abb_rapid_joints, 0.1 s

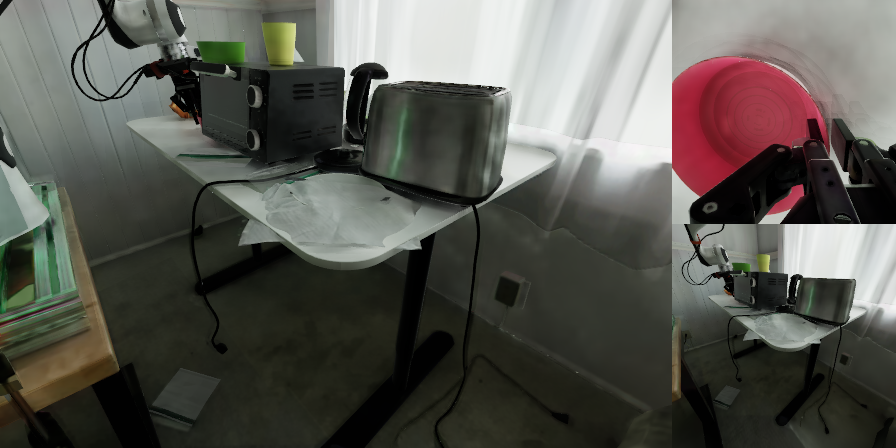R joints 33 42 16 -96 -32 133 25, 475 476 32, 13 -13 -98, -69 70 -19, 15. Camera 117 -649 251, 56 67 -48, 77 -64 1
MoveAbsJ [33.5,41.7,16.4,-95.7,-31.7,132.8,24.9], vmax, fine, tool0;
g_MoveTo 15.1;

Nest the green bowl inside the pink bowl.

MoveAbsJ [33.1,40.3,17.0,-95.9,-31.0,131.3,24.2], vmax, fine, tool0;
g_MoveTo 36.2;
